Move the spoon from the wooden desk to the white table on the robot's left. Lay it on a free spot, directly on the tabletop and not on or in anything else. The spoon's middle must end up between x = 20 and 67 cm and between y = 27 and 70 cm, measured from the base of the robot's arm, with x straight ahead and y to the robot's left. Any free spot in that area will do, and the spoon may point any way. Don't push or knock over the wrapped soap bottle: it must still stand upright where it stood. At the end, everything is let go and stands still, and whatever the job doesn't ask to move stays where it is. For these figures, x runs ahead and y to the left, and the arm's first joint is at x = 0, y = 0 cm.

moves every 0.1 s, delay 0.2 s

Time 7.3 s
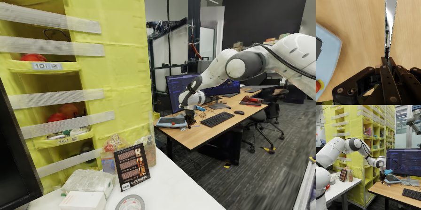C516 R556614469497600502536503407008e589494367

R510481488498501496492
R509486489498501496492
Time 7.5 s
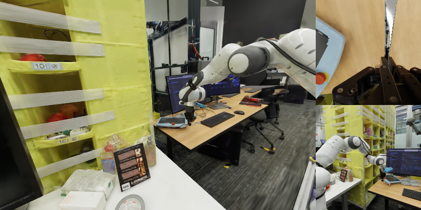C516 R556607468496600501537503407008e590490365

R509487490499501496492
R508486491499501496492
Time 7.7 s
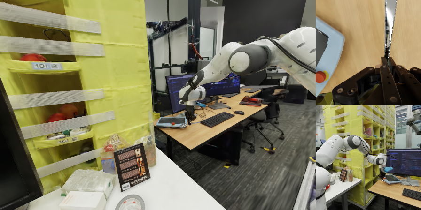C516 R557606468497600501537502407008e591490365

R507485492499501496492
R506486493499502497492
